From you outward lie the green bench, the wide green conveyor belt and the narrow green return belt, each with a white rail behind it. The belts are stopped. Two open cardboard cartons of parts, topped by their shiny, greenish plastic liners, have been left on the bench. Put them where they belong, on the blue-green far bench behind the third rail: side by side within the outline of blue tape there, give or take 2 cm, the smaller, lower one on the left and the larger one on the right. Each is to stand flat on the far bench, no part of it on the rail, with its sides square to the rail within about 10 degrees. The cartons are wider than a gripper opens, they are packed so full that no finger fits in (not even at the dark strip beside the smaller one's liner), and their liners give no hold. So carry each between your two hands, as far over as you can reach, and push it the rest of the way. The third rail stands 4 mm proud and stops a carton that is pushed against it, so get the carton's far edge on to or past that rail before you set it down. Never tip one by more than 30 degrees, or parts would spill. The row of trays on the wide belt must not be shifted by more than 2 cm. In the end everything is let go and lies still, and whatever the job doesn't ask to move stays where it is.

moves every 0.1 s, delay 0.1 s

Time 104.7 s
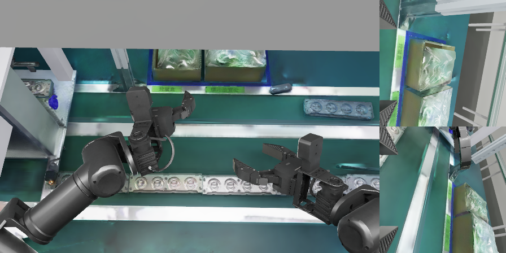C565 R534713331437552558578538551108e599683215 L485705372512553584598481498108e410685262

done
